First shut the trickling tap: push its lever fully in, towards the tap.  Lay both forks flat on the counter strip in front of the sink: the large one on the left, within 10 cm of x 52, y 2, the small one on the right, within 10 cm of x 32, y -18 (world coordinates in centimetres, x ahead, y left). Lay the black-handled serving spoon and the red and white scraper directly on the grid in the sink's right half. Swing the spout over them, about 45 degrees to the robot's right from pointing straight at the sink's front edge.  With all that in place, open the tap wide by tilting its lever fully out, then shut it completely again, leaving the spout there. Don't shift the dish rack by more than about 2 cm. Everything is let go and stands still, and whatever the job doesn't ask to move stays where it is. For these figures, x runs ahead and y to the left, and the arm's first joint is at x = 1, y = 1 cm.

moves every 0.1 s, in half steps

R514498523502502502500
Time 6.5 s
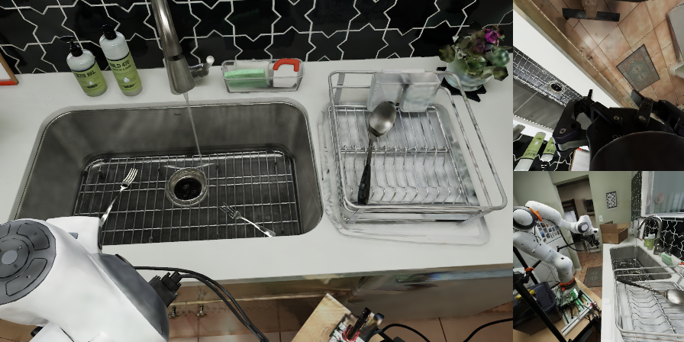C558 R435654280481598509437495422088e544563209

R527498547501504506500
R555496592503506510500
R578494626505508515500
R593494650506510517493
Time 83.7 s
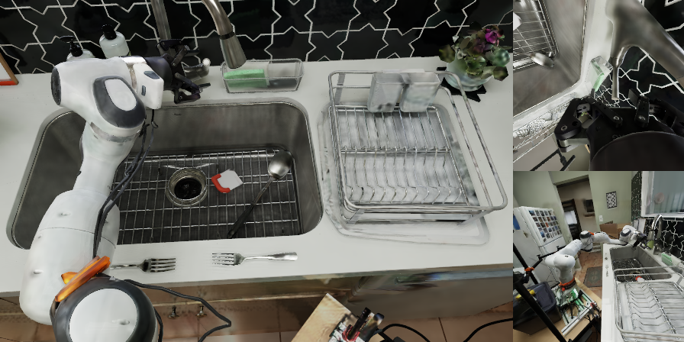C558 R469654422566544561470441575080e455627265

R507496529506498503494
R503500528506496503494
R496496522506496503488
R490490519506496503493
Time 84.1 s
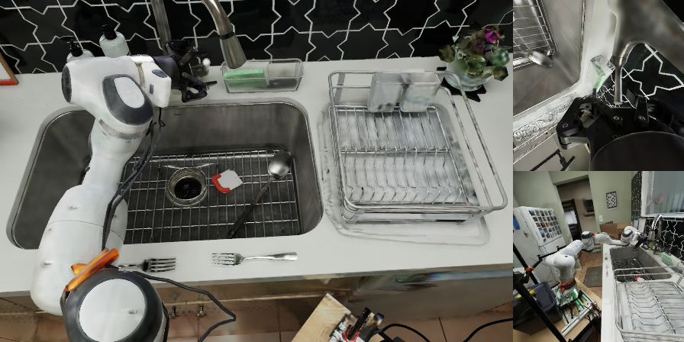C558 R472656424567544560471442576069e456628268

R484486515508494503494
R483484512508494503500
R483482510508494503500e504482500
R483482510508496503500e504482500
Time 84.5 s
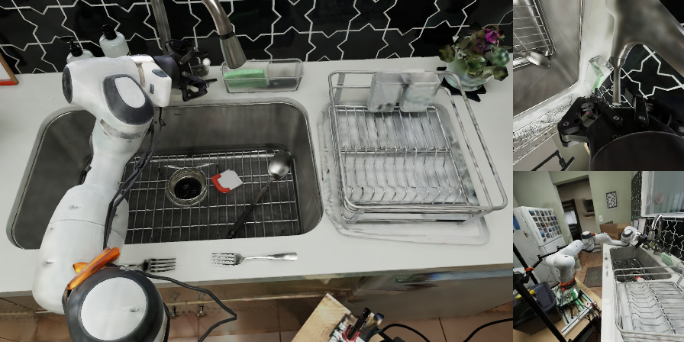C558 R471656425566543561470441575066e456629268

R487486507504496504500
R490490503
R496490502
R500492500
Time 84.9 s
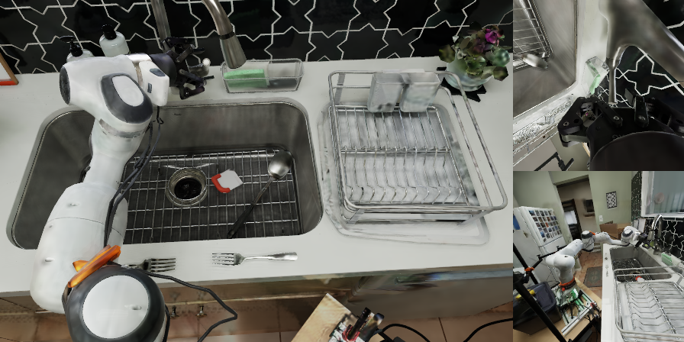C558 R470654426565543563469439573066e456627268

hold
hold
R502506498
R502506498
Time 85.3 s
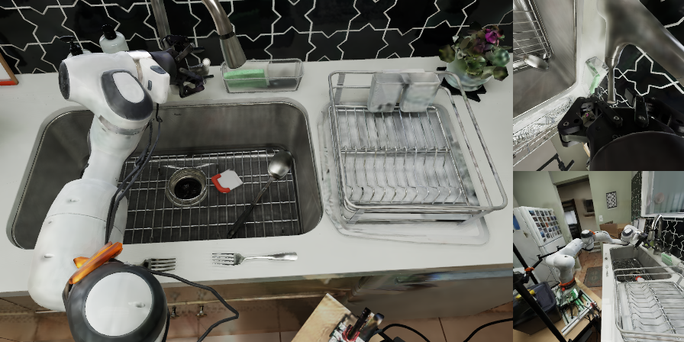C558 R470654426564544563470439574066e457625269

R502504500
hold
hold
hold
R502500500502500496460
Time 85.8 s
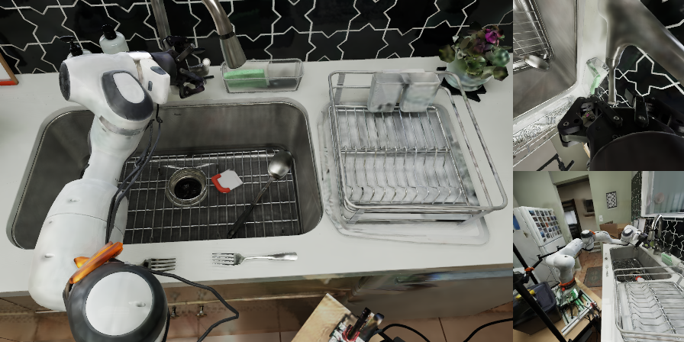C558 R470654426564545562470439574065e457625269

R502500500502500496460
R502500500502500498460
R502500500502500498460
R502498498502500498460
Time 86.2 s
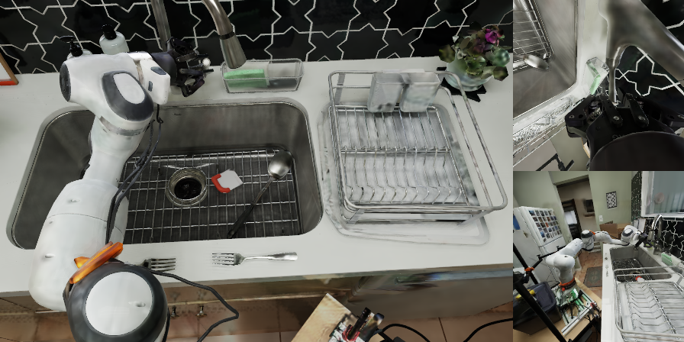C558 R470655426564544563470439574029e457626269

R502498498502500498467
R500496498502502498477
R500496498500502498483
R500498498500502500483
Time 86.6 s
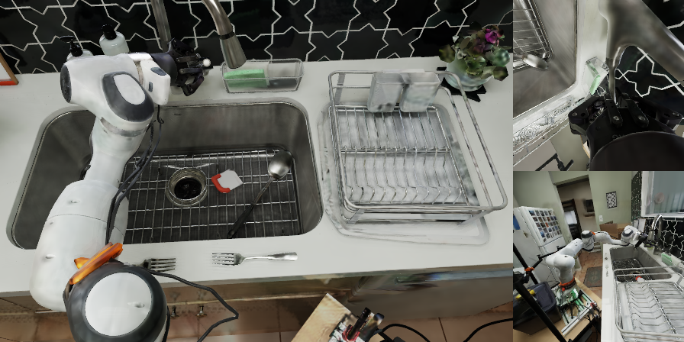C558 R470655426564543563469439573018e457626269

R500498498500502500483
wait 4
R508500501497494510490
R516502506494488518490
R521504510490482523490
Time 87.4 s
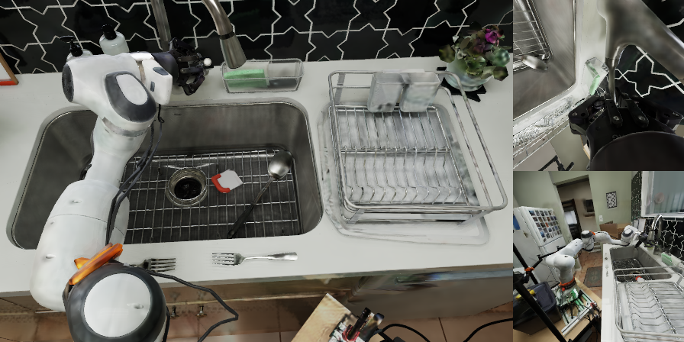C558 R471655427562545564470438573018e457625268

R527508511487476529490
R525510511485474533490
R523510510482472534490
R519510510483472532490
